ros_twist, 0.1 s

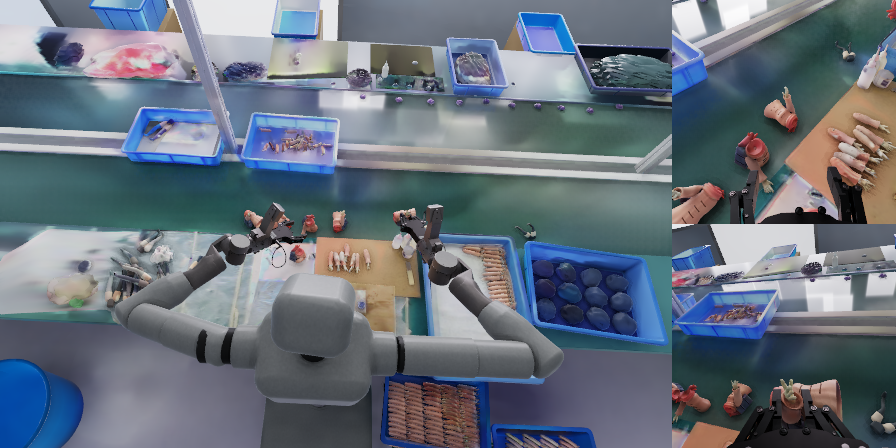R 490 -273 246, 88 33 -34, 27 -94 -21, 19. L 467 105 145, 56 -66 -50, -73 -68 8, 69. Camera -167 -36 1328, 49 0 -87, 5 -100 2

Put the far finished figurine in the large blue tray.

right_twist: {linear: {x: -0.030, y: -0.146, z: -0.033}, angular: {x: 0.21, y: 0.03, z: -0.37}}
right_gripper: {position: 0.000}
left_twist: {linear: {x: 0.000, y: 0.000, z: 0.000}, angular: {x: 0.00, y: 0.00, z: 0.00}}
left_gripper: {position: 0.070}
